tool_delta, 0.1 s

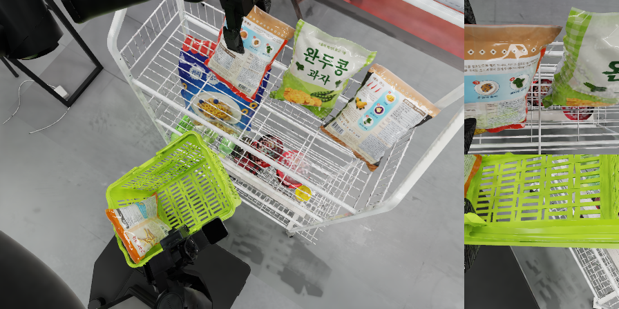R -123 881 21, 1 97 24, 52 20 -83, 7. L 50 608 461, 22 97 -5, -54 8 -84, 87. Camera 749, 0 96 28, 100 0 0

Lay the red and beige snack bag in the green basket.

R500500500500500500493 L500526499489500497491
